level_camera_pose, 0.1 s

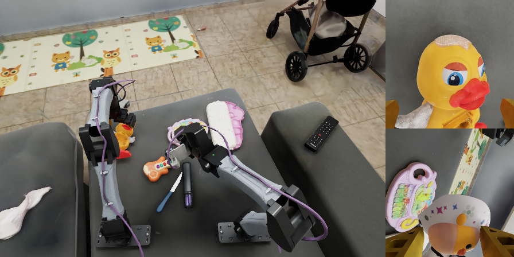R -32 732 431, -44 59 68, -49 -79 37, 48. L -325 843 560, 3 100 -5, 99 -3 -12, 92. Camera 935, 1 84 54, 100 -1 0
R492683358456559568451421537048 L419711390503600495599497488092

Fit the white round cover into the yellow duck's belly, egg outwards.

R492683358456559568451421537044 L419717392506600492599493490093
